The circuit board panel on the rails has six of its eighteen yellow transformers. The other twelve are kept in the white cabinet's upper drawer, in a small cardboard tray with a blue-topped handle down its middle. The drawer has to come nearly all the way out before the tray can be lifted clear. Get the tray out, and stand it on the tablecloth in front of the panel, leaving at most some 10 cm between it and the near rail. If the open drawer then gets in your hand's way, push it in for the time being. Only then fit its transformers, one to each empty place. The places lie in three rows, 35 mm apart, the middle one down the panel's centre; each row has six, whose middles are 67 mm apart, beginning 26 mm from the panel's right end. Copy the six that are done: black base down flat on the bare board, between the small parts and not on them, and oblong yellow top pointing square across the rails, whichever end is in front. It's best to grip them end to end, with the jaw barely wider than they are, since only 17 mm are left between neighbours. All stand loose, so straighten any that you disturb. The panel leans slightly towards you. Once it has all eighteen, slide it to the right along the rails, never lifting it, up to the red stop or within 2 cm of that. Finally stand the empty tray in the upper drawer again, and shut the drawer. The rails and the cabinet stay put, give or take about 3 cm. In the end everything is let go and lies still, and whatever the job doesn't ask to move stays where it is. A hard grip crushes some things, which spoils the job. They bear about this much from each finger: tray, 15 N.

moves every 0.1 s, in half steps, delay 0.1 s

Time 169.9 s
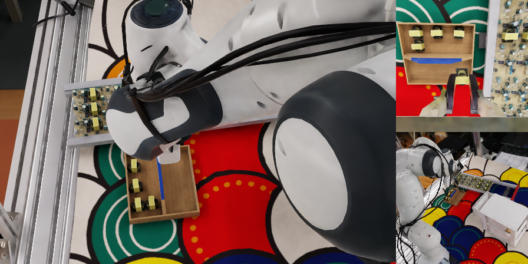C558 R491703371499600503484497599017e542569292

R531500569504498502500
R531500565504500500500
R527500561504500500500
R525498562504498500500
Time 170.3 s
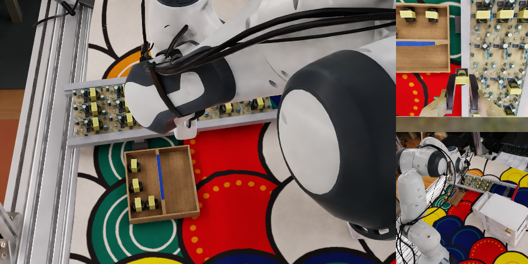C558 R497703384498600507483493598017e544572298

R529500565504498500500
R527510559
R519518546504500500500
R513518538
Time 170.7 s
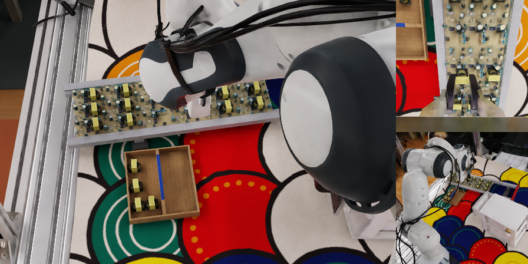C558 R503704398498600509483490598017e546577303

R511514532
R508508522
R504512512
R500516502
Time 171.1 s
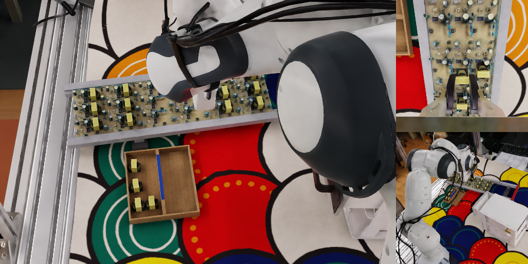C558 R505706402498599510483489598017e546580307

R498518502
R500516504
R500514506
R500516504
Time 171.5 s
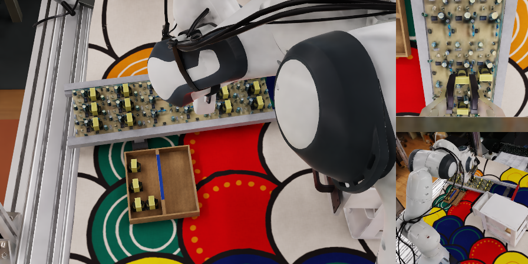C558 R505710402498599510483490598017e546582308

R500516504
R500510504
R500502504
hold
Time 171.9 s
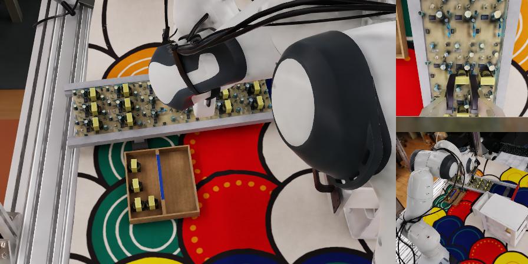C558 R505712402498599510483489598017e546583310

hold
hold
R500500502502500500514
R500500502502500500505
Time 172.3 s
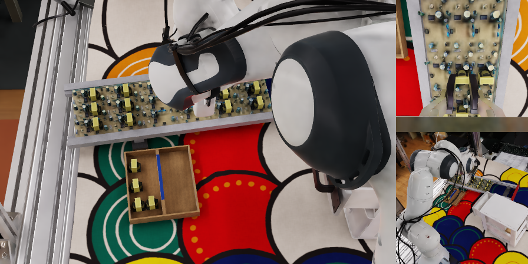C558 R505712403498599511483489598021e545583310

hold
hold
hold
hold
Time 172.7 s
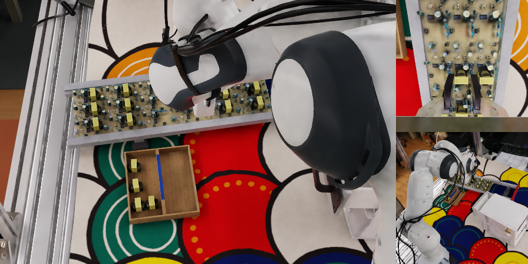C558 R505712403498599511483489598023e545583309

hold
R500484498
R500468494
R493458468498500500500
R485460444494500500500
R485476448
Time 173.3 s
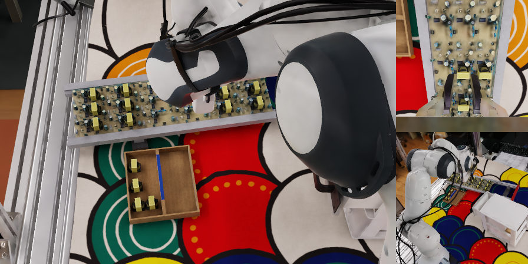C558 R504706399498599511483489598023e545579306

R485492450496500500505
R481508442496502500505
R473510429
R473504431498500500500
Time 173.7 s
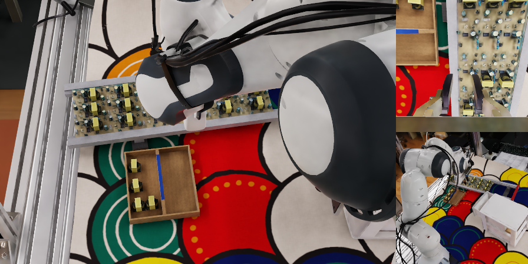C558 R500705387499600508483492598027e545574300

R479504434496500500500
R479508434496500500500
R475506432496502500500
R475504430
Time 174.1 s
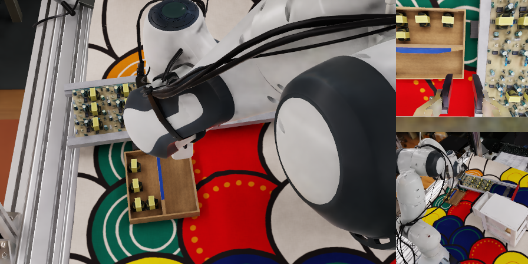C558 R494707372499600505484495599027e542570294

R475504432496500500500
R479506436
R481506444496502500500
R483504452
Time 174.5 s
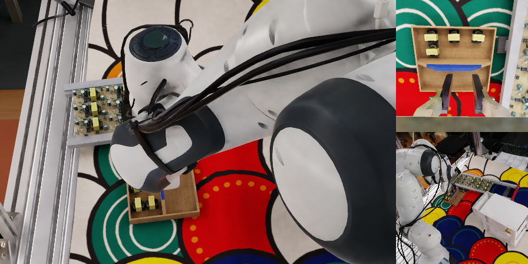C558 R490708360500600503484497599027e541568290

R487502460496500500500
R491502474
R494500480
R494500482
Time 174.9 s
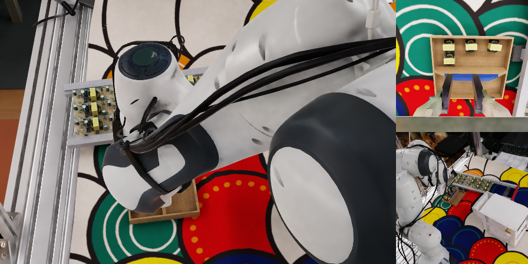C558 R487709352500600501484499599027e540567287

R492500480
R492500482
R494500486
R496500486498500500500
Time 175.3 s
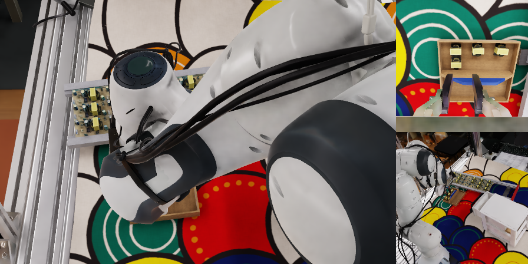C558 R486709349500600501484499599027e539566286

R496500484
R496500488
R498498494
hold
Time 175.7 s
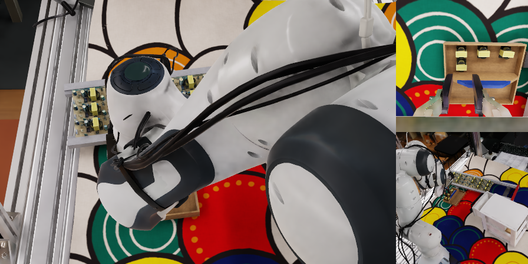C558 R486710347500600500484500599027e539566286

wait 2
R500514500
R500528500
R500546500
R498552502
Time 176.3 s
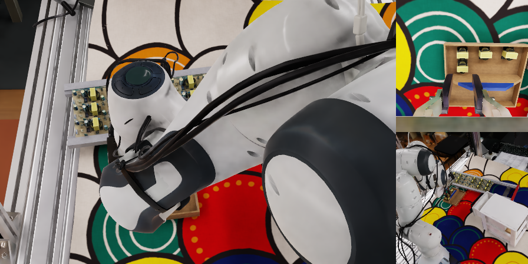C558 R486714346500600500484500599027e538568289

R498542504
R498532504
R500520504
R498514502
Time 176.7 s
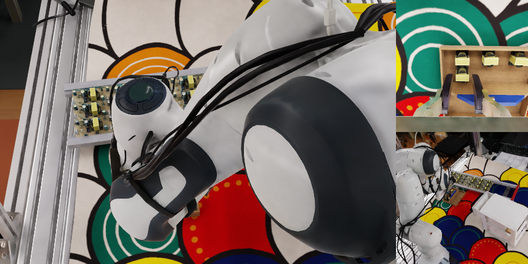C558 R486721347500600500484500599027e537571294

R498508502500500500484
R498504504500500500484
R500502502500500500492
R500502502500500500494
